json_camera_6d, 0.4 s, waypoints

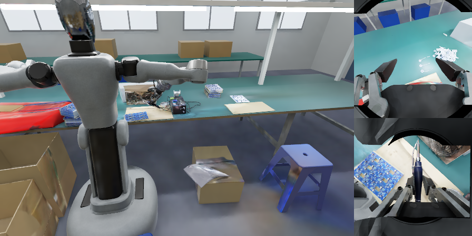R -203 -117 1368, -46 55 69, 58 -40 71, 23. L -983 -283 1382, 18 13 98, 97 12 -19, 98. Camera 635, 0 -87 -49
{"right": {"position": [-0.203, -0.117, 1.368], "rotation": [-0.668, -0.731, 0.139, 0.583, -0.399, 0.708], "gripper": 0.023}, "left": {"position": [-0.983, -0.283, 1.382], "rotation": [0.147, -0.984, 0.105, 0.973, 0.125, -0.193], "gripper": 0.098}}

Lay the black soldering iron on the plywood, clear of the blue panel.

{"right": {"position": [-0.202, -0.095, 1.379], "rotation": [-0.683, -0.708, 0.177, 0.590, -0.393, 0.706], "gripper": 0.001}, "left": {"position": [-0.983, -0.283, 1.382], "rotation": [0.147, -0.984, 0.105, 0.973, 0.125, -0.193], "gripper": 0.098}}
